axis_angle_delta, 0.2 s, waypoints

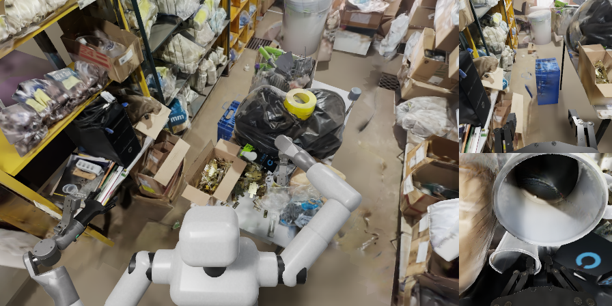R 542 -310 77, 26 -16 -95, 14 98 -12, 15. L 255 435 282, 89 -37 -25, -38 -92 -1, 72. Camera -138 -31 1199, 55 0 -84, 2 -100 2

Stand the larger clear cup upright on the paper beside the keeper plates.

right position: 0.1 0.0 -0.2; rotation: -0.27 0.50 -0.82 0.1; gripper: 1.5
